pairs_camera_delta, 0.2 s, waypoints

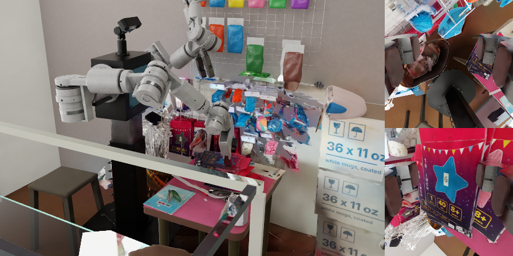R 197 151 1945, 17 54 83, -22 84 -50, 101. L 89 -309 2267, 28 93 23, 33 13 -93, 102. Camera 886, 0 -94 -34

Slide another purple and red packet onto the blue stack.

R: position x=+1 y=-4 z=+13 rotation rx=-0.1 ry=+0.0 rz=+0.1
